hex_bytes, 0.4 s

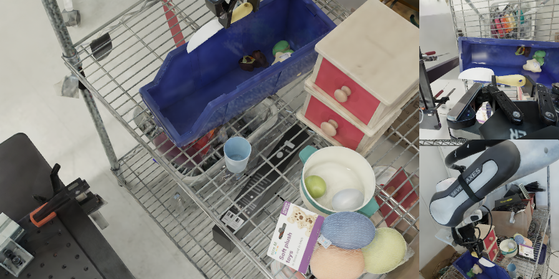R 46 644 550, -6 100 -4, 78 7 62, 55. Camera 885, 0 89 45, 100 0 0

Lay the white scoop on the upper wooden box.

6608D676A80675C24287A
